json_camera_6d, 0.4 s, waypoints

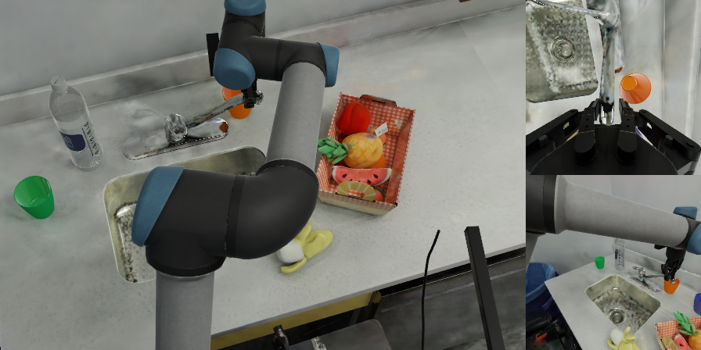R -33 -177 1516, 0 51 86, -12 -85 50, 34. Camera 1356, 0 -51 -86
{"arm": {"position": [-0.033, -0.177, 1.516], "rotation": [-0.992, 0.107, -0.063, -0.124, -0.854, 0.505], "gripper": 0.034}}

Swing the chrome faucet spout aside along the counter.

{"arm": {"position": [-0.034, -0.188, 1.524], "rotation": [-0.979, 0.174, -0.102, -0.202, -0.844, 0.496], "gripper": 0.034}}
